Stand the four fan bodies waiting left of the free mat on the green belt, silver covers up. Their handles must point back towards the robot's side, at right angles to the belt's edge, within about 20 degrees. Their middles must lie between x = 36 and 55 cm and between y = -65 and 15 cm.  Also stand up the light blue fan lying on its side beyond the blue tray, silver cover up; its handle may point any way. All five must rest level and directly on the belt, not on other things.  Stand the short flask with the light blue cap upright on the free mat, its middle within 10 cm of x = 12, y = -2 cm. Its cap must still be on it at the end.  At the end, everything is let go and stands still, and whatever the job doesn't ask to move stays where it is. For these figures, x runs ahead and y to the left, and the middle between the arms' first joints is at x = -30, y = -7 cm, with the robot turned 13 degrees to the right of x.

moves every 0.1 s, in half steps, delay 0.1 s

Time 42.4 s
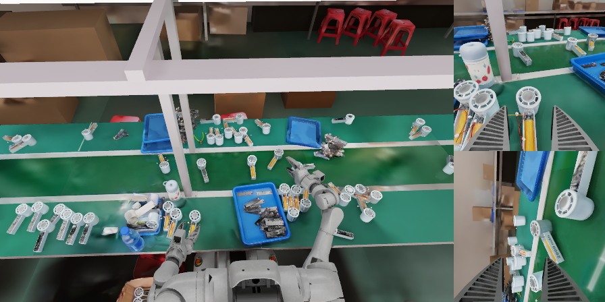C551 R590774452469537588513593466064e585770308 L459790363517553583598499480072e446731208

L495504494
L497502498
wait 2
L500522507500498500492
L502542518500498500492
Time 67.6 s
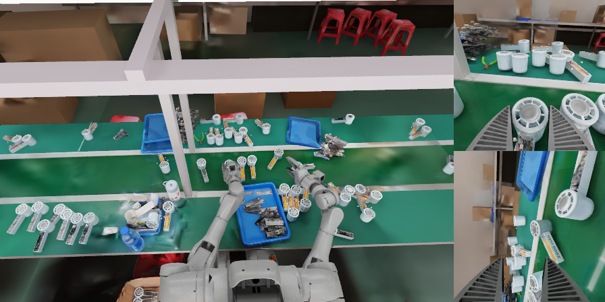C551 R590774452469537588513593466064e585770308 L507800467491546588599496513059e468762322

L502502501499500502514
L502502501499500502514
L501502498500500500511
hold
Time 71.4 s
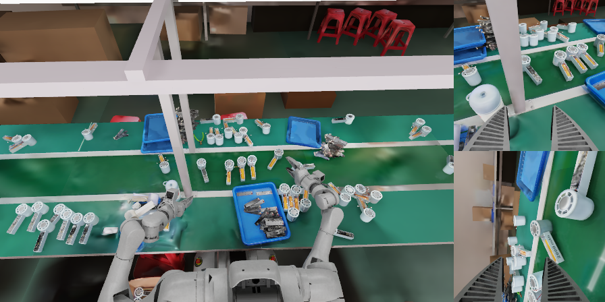C551 R590774452469537588513593466064e585770308 L449769392521566572596500472071e402735265

L435506473488514503500e478424459
L434512485489514502500
L433512494490512500500
L442512505492510501500e481416492
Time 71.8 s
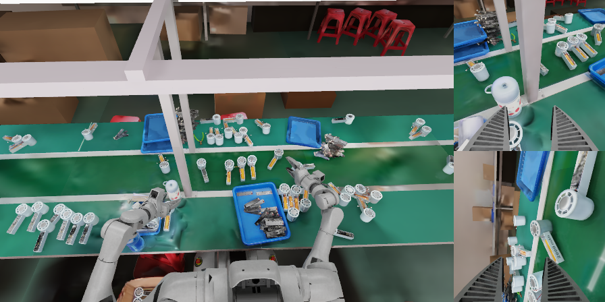C551 R590774452469537588513593466064e585770308 L435769389526570566593500463071e398722258

L453516513493508503500e480416503
L463522510493506503500
L478512504
L484506508497502500500
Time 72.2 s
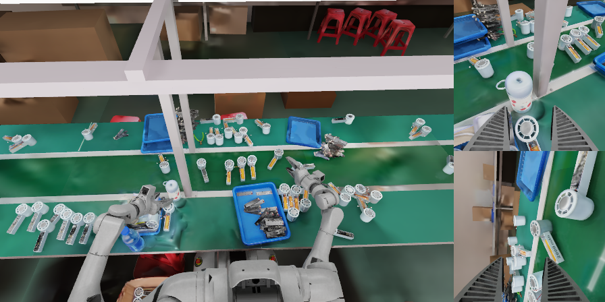C551 R590774452469537588513593466064e585770308 L426771391529573562591499458071e395709258

L482506514e494466515
L482506514497504500500e495464514
L487510508
L487506508
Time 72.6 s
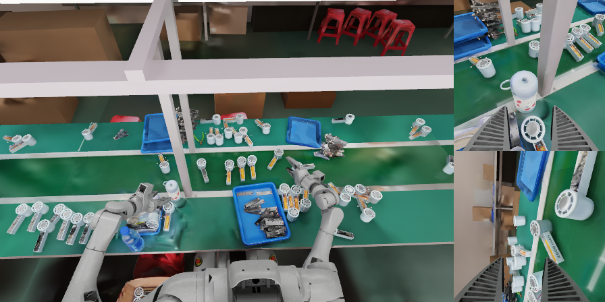C551 R590774452469537588513593466064e585770308 L423772394530574561590499456071e394705261

L490504507
L491504506
L491504506500502500500
L490504507
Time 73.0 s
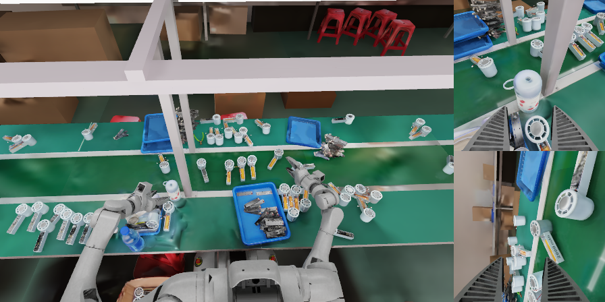C551 R590774452469537588513593466064e585770308 L421773395530574560590499456071e393703262

L493502507497502500500
L496500502
hold
hold
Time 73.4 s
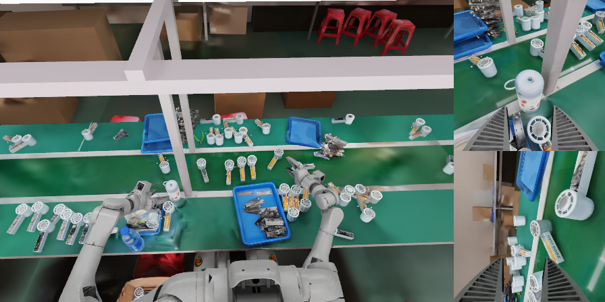C551 R590774452469537588513593466064e585770308 L420773396531574559589499455071e393702264

hold
L505522513500498500518
L512542528500498500518
L516542539503500500510
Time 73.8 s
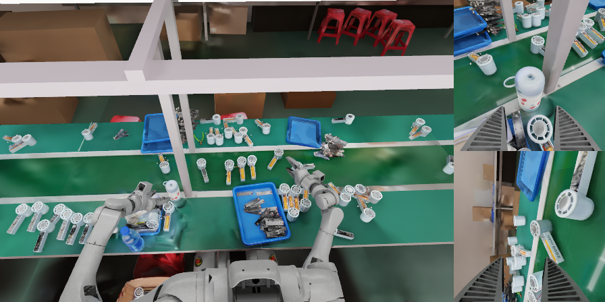C551 R590774452469537588513593466064e585770308 L420778397531575558589498455083e393702266

L516540543
L517540542
L516536543e500506544
L509514529e501516526
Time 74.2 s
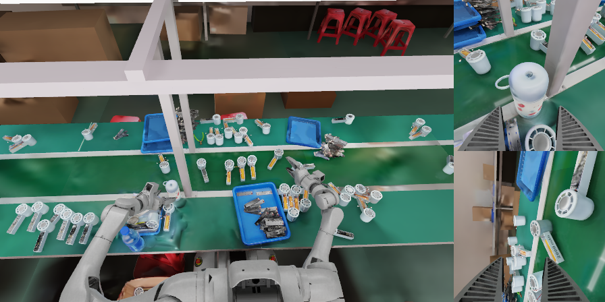C551 R590774452469537588513593466064e585770308 L424790403531575558589498455089e393701273

L504494535
L508514530
L505508523
L502502524e501524516
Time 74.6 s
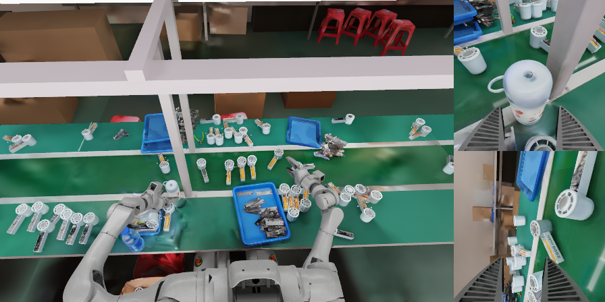C551 R590774452469537588513593466064e585770308 L426794408531575559589498455089e393703278

L506510522e501536516
L511496530
L506490522
L503496517e503528507
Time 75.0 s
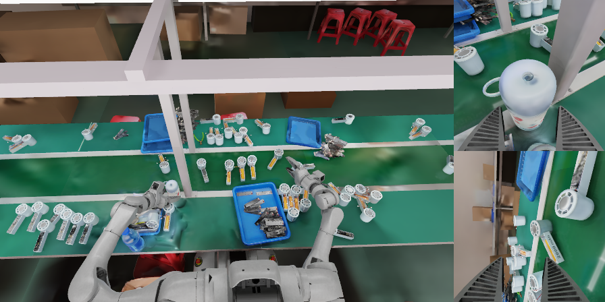C551 R590774452469537588513593466064e585770308 L427797410531575559589499455089e393707281

L504502515e503538507
L508496516
L507494515
L505502511
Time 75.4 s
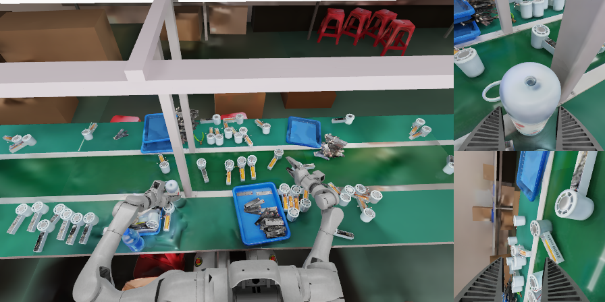C551 R590774452469537588513593466064e585770308 L428798412531575559589499455089e394711282

L503502512e504530505
L501500513e505534506
L509498509
L506496505
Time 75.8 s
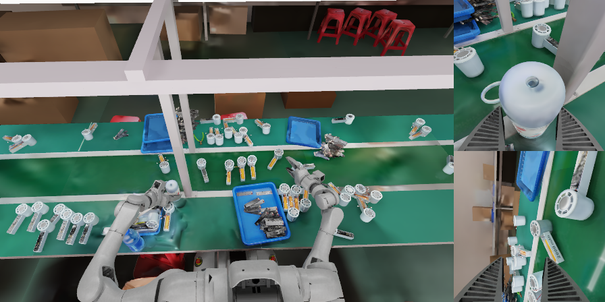C551 R590774452469537588513593466064e585770308 L428800414530575559589499455089e394715283

L503496502
L503498502
L503496502
L503498502
L502498501500500500494
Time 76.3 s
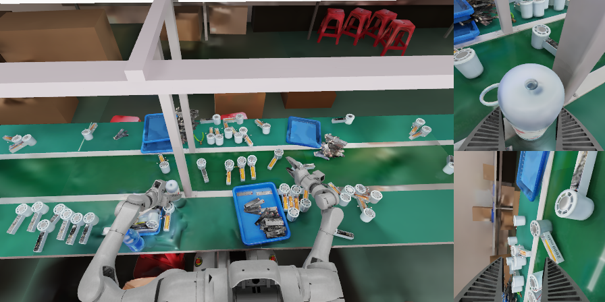C551 R590774452469537588513593466064e585770308 L428799414531574559589499455089e394715283

L502498501500500500494
L500500500500500500488
L500500500500500500488
L500500500500500500488
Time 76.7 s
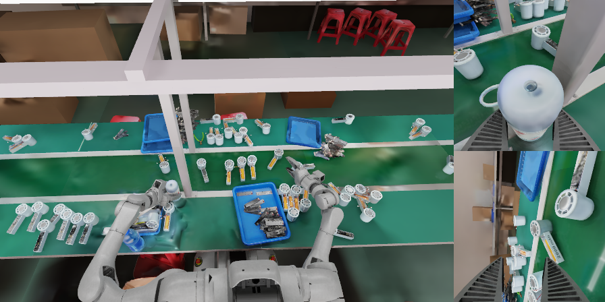C551 R590774452469537588513593466064e585770308 L429799414531574559589499455077e394715283

L500500500500500500488
L500500500500500500494
L500500500500500500494
L503476495500500500494
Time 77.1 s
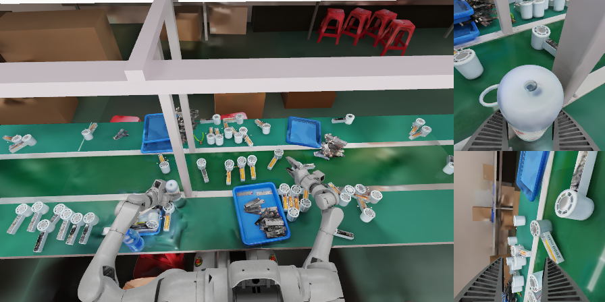C551 R590774452469537588513593466064e585770308 L429799414531574559589499455076e394715283

L506450492500500500504
L505440489
L507444487
L504470491e500504497
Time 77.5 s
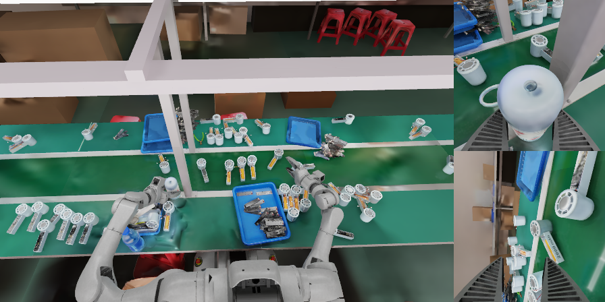C551 R590774452469537588513593466064e585770308 L429789413531574560590499455076e394713282

L503492495e500510500
L503496500
L500494503
L500496503
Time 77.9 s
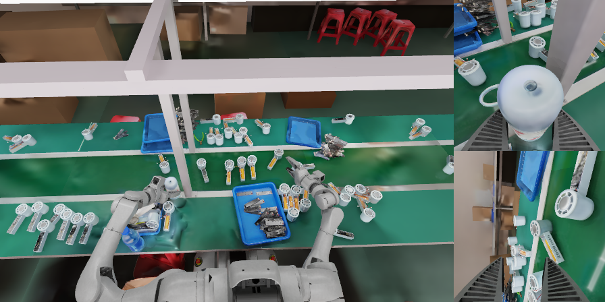C551 R590774452469537588513593466064e585770308 L430787412530575559589499455076e394714281

hold
hold
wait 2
L495472497
L489446492
